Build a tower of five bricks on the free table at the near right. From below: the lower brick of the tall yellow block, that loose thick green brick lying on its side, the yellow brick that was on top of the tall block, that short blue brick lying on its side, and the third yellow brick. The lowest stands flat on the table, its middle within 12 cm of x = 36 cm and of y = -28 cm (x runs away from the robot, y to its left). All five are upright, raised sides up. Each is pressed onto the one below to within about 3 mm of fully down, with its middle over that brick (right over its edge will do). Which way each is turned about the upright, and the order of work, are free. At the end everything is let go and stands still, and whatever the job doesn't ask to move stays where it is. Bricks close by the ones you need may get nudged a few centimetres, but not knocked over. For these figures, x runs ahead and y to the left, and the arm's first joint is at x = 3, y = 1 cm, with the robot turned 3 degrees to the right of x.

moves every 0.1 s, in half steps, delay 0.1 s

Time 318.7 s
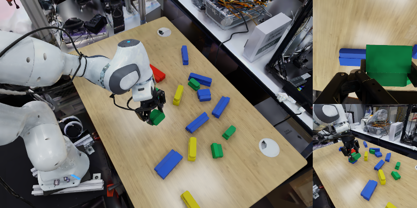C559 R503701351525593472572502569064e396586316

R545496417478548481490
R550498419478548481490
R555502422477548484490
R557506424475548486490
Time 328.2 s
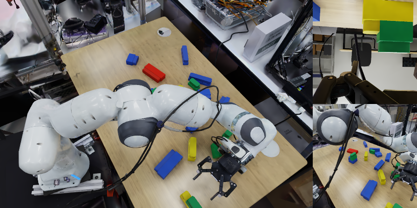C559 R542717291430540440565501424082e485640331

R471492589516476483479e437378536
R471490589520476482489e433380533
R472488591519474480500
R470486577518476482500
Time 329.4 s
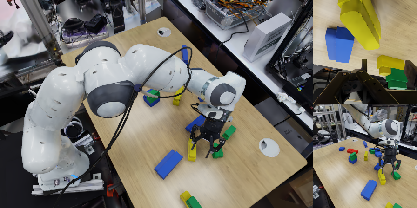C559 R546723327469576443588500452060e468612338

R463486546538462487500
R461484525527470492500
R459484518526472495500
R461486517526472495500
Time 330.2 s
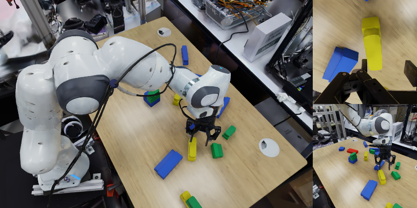C559 R547724338491592462597499474060e455600333

R467490516522474498500
R466488512520476498500
R465488508516478500500
R464486504511482501500
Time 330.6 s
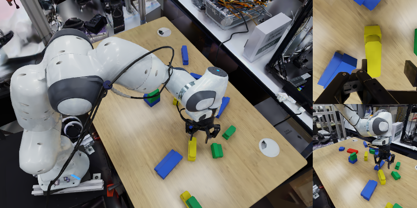C559 R547724340495596471598499482060e453598332

R463488502504486501500
R463488502502488501500
R465490501501490502500
R466490499501490502500
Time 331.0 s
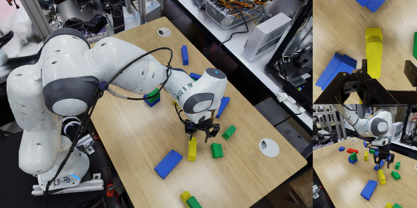C559 R547724341497596474599499485060e451597331

R468490497501492502500
R470490496501494502500
R476492496
R485496498
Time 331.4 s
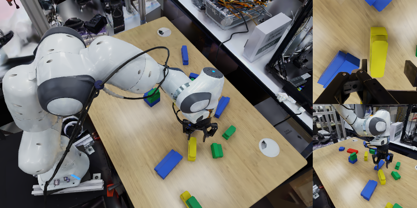C559 R544723341497597474599500488060e449596330

R494500500
hold
R504506501
R506504500
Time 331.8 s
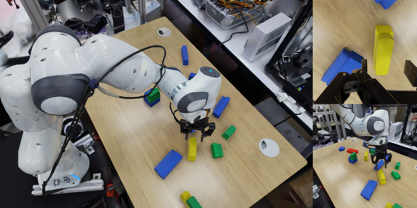C559 R542722341497597474599500489060e447595330

R506504500
R505504503
R505504503
R505504503
R505504503
R505504503
R506512500
R506518498
R506538492
R507554488
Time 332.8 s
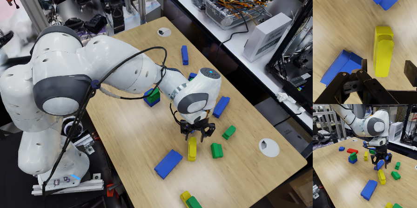C559 R542724341497597475599501489060e449596330

R507566479
R504568476
R503562474
R502542479493500498500
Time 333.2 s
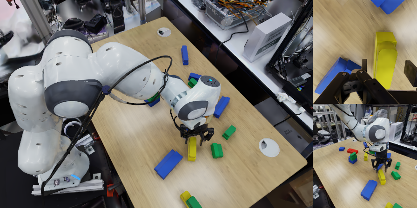C559 R543733340496597476599502489060e453598330

R501532481493502498500
R501524481493502496500
R503520482495502495500
R503520482495502495500
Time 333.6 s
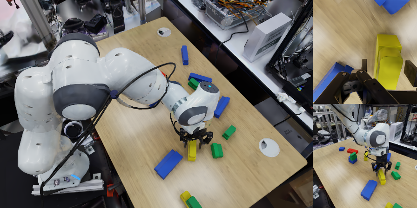C559 R543738338495597476599502489060e456600330

R501520483495502497500
R500518484495502497500
R500518484495502497500
R500518484493502496500
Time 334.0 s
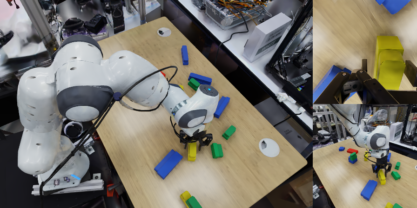C559 R543741338495597476599502489060e458602330

R500512484493502496500
R500506485495502495500
R501502487495502497500
R501498487495502497500
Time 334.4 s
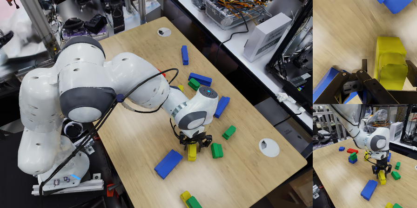C559 R543743337495597476599502489060e459602330

R499498488495502497500
R499498488495502497500
R499498490495502497500
R498500494
hold
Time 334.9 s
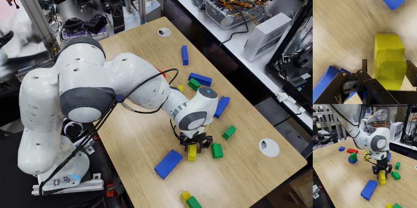C559 R543743335496597474599501488060e459603330

hold
hold
hold
hold
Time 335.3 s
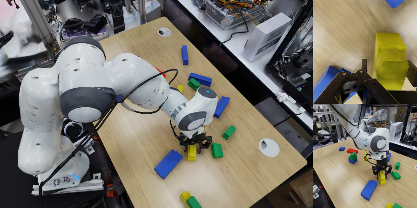C559 R543744335496596474599501488060e459603330

hold
hold
hold
hold
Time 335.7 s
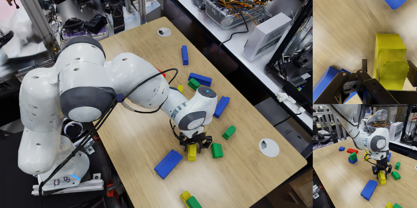C559 R543744336496596474599500488060e459603330

hold
R500496500500500500460
R498496501500500500460
R498496501500500500460
R498496501500500500460
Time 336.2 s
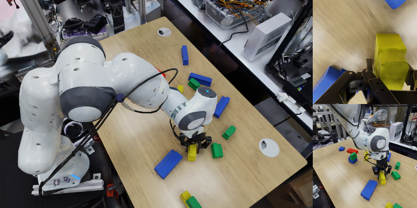C559 R543744336496596474599500488038e459603330

R498496501500500500463
R498496501500500500469
R498498499500500500469
R498498499500500500469
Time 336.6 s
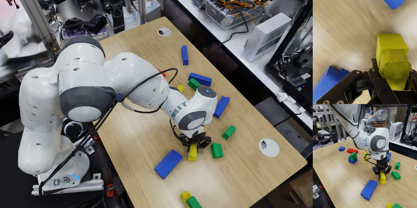C559 R543743336497596474599500488032e459602330

hold
R499484498
R499470496
R498440478500492500490
R492414458499486502490
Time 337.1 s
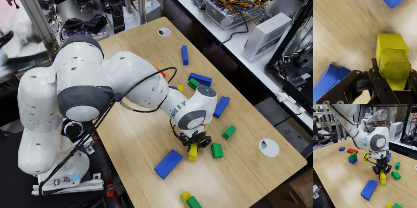C559 R543740335498596474599499488032e456600329

R485396423499474504490
R479388396499466504490
R471394375499460504490
R467400366500458506490
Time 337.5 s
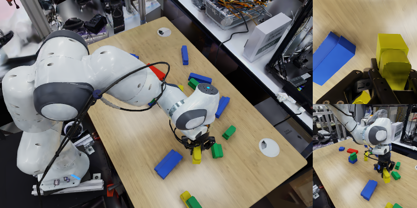C559 R544727326502596472600498500032e448595327

R466420381502460506490
R473436397501464504490
R478450413503466503490
R486470442503474503490
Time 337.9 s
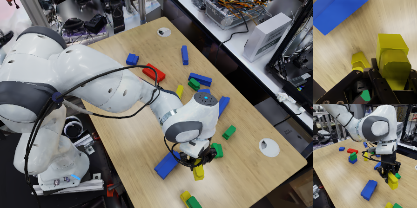C559 R540714305506596471598500519032e436589323

R489474439504472501490
R492476434504468501490
R490472422504466501490
R489474410502462501490
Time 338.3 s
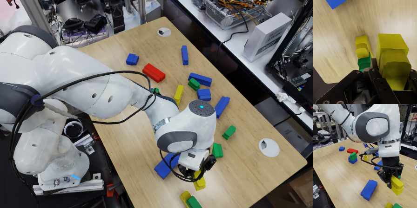C559 R538710297508596472595500530032e431588321

R489476410502458501490
R492482427502464501490
R494496443502468499490
R498508455502470499490
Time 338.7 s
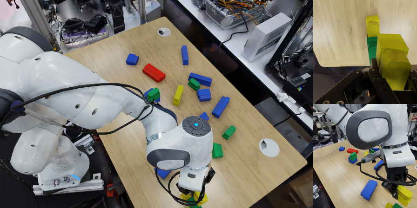C559 R537707283513596474588501547032e427587319

R500524471502476499490
R501534481502484501490
R503534489502490501490
R508534492501494502490
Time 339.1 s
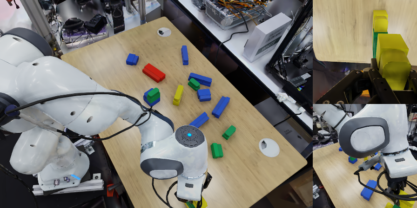C559 R535709280516596475584500554032e427587318

R512532490
R513532488
R515532487
R515526486
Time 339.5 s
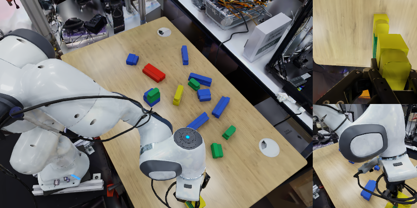C559 R535713281516596476584500555032e429587318

R512526484
R512526484
R512522484
R512518484
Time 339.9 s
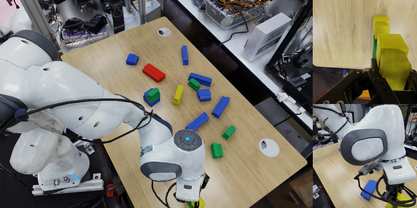C559 R535714281516596477583500556032e430587318

R512512484
R512510484
R513508486
R514506490
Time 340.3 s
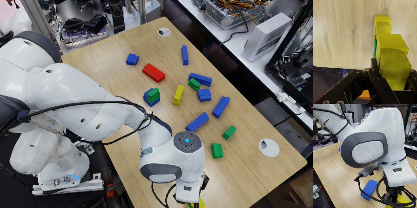C559 R535716280516596476583500556032e431588317

R513502496
R510500499
R505498503
hold
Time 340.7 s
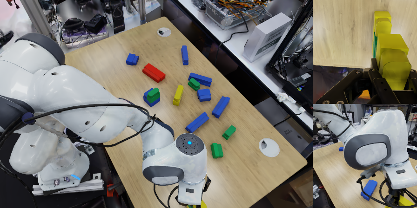C559 R537717279516596476583501556032e433588317

R497498503
R496498501
R494498500
R494498500
R496498501
R496498501
R496498501
R496498501
R494504502
R492510502502500501490
R492514502
R490518503
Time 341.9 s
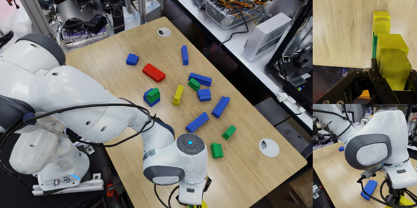C559 R537717279515596476583501556032e433589317

R494522502
R496524501
R500526500
R502526501
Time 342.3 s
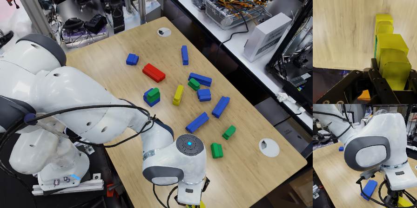C559 R535719279514596476583502556032e434589317

R504528501
R506528500
R506528498
R506528498
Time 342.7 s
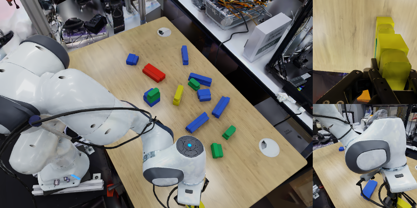C559 R535721279514596477582502557032e436589316

R501530498
R500532500
R500528500
R502522499
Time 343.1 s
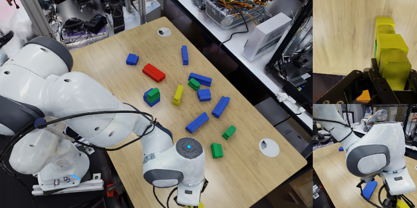C559 R535724279514596477582502557032e437590316

R500518500
R501514498
R501512498
R501512498
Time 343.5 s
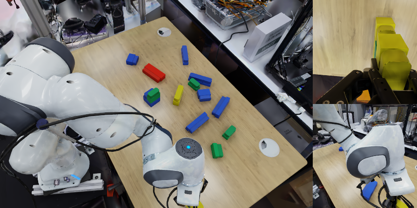C559 R535725279514596477582502557032e438590316

R501512498
R499512498
R500512500
R498510501
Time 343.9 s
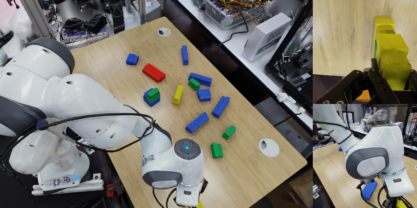C559 R536725279516596477583500556032e438590315

R498510501
R499510502
R499510502
R499510502
R498506501501500502521
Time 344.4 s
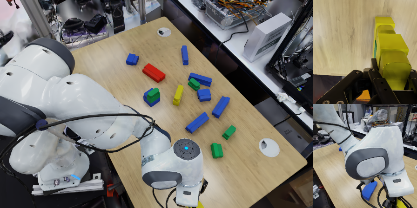C559 R536725279516596477583500556032e438590315

R498502501501500502521
R498502501501500502521
R501498502500500500514
R503474503
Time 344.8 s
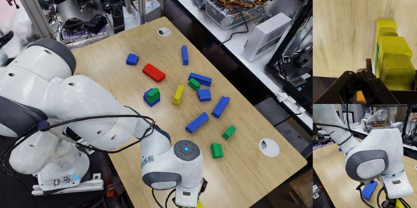C559 R535727279515596477583501556051e439591315

R505454503
R505416503
R505378503
R496354514502498501500
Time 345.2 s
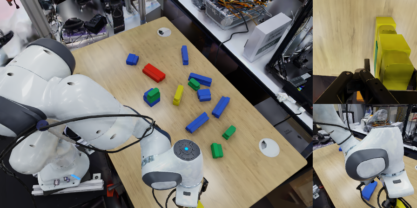C559 R536722278516596476583500555053e436589316

R490344530503496503500
R479372564506492507500
R469406590508490508500
R467438597510488507500
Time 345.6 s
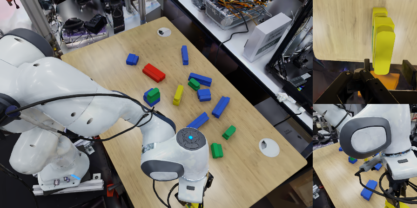C559 R536705282515596477583500555053e426586319

R460460603510488507500
R456472604511486509500
R454476609513486509500
R460476588510488507500
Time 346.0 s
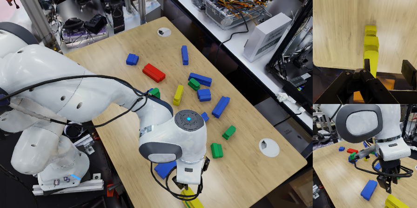C559 R532703295513597481581500559053e420585321

R458474589510488507535
R458476593510488507535
R454476604513488509532
R460476588510490507523
